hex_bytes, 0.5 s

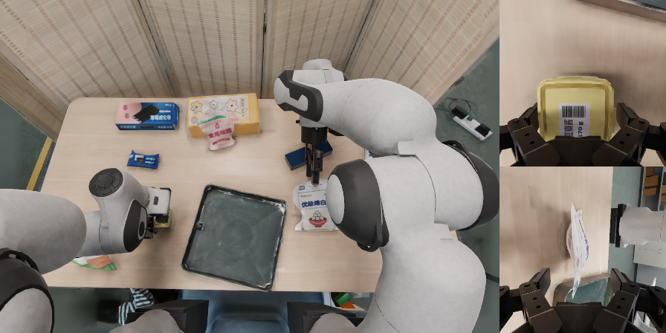R 182 799 298, 1 60 -80, 0 -80 -60, 71. L -302 871 193, 0 100 0, 0 0 -100, 85. Camera 913, -1 92 39, 100 1 0

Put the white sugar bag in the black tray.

80B7FE7FA80780680C0008027FB7F6800800800002
